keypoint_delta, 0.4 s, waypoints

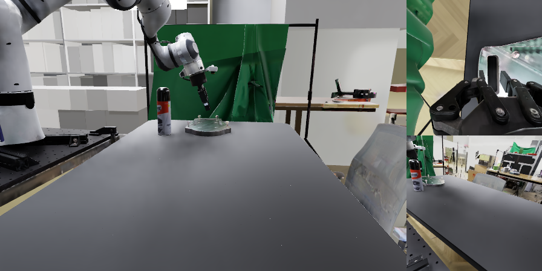R 22 197 1318, 33 94 -2, -5 0 -100, 33. Camera 272, 0 25 97, 100 0 0

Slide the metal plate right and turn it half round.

R505521510500501496502501505
